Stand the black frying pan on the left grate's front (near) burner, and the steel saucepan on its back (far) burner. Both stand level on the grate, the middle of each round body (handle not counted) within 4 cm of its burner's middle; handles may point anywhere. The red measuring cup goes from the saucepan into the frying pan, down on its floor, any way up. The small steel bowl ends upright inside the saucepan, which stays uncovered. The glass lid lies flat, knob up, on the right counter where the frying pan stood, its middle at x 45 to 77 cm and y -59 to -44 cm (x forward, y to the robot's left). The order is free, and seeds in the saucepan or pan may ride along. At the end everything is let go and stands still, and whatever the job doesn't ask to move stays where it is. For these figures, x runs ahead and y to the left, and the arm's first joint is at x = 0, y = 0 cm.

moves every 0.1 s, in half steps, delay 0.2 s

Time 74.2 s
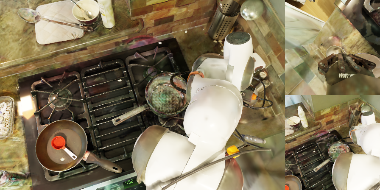C568 R602731340531593483417536544000e524620261

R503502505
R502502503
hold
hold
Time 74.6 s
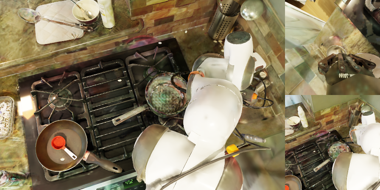C568 R603732341532593483418536544000e524620261

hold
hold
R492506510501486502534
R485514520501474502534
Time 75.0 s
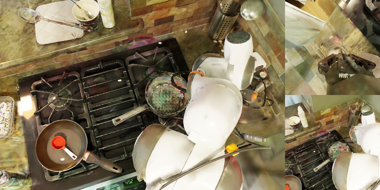C568 R603732341532593483417536543002e524621262

R477522530503462501531
R470530534503456501520
R471536532503452501511
R471536529504450502500
